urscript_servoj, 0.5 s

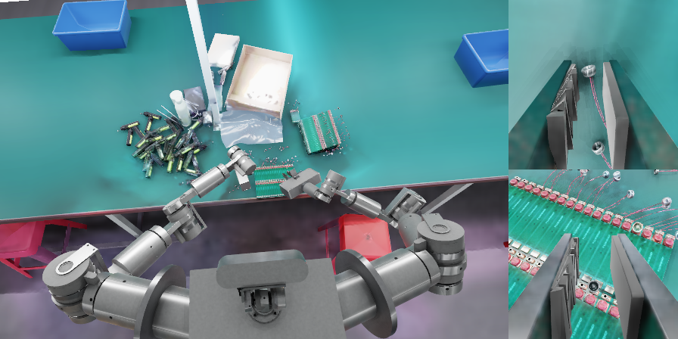R joints 134 -59 -140 -99 19 71 39, 529 -165 75, 69 35 -63, 45 -89 -1, 17. L joints 28 106 -33 -25 -40 82 22, 537 41 16, 2 -8 -100, -97 -24 0, 13. Camera -105 10 1381, 46 -2 -89, -8 -100 -2
servoj([2.3417, -1.0355, -2.4513, -1.7298, 0.3288, 1.2410, 0.6790]) # right
rq_move(210) # right
servoj([0.4966, 1.8524, -0.5800, -0.4432, -0.6910, 1.4396, 0.3762]) # left
rq_move(221) # left

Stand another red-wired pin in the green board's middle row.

rq_move(208) # right
servoj([0.4812, 1.8505, -0.4909, -0.4281, -0.7602, 1.4523, 0.2315]) # left
rq_move(220) # left
